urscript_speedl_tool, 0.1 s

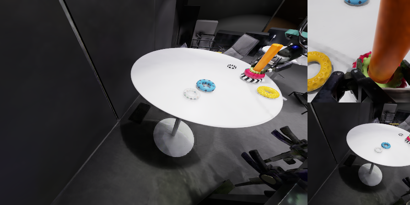R 598 261 518, -81 58 -9, -12 0 99, 64. Camera 328, 1 73 69, 100 -1 0

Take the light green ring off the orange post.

speedl(in_tool([0.000, 0.000, 0.000, 0.03, -0.01, -0.03]), a=5)
rq_move(124)
